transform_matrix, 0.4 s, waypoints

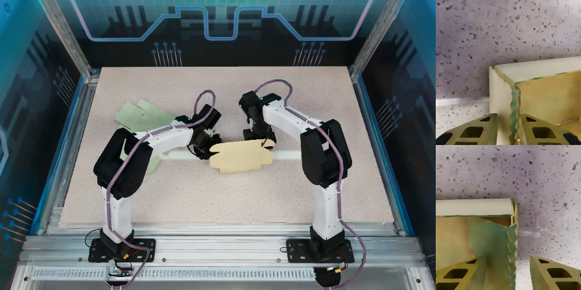R 339 -129 44, -2 -2 -100, 12 -99 1, 33. L 325 12 36, 12 -39 -91, 14 -90 41, 17. Camera -167 7 946, 50 0 -86, 0 -100 0
right matrix: 0.992 0.121 -0.020 0.339 0.121 -0.993 -0.016 -0.129 -0.022 0.013 -1.000 0.044; gripper: 0.033
left matrix: 0.982 0.143 0.124 0.325 0.181 -0.903 -0.391 0.012 0.056 0.406 -0.912 0.036; gripper: 0.017

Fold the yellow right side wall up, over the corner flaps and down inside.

right matrix: 0.992 0.121 0.039 0.350 0.121 -0.993 0.012 -0.124 0.040 -0.008 -0.999 0.039; gripper: 0.028
left matrix: 0.982 0.143 0.125 0.326 0.181 -0.902 -0.391 0.011 0.057 0.407 -0.912 0.036
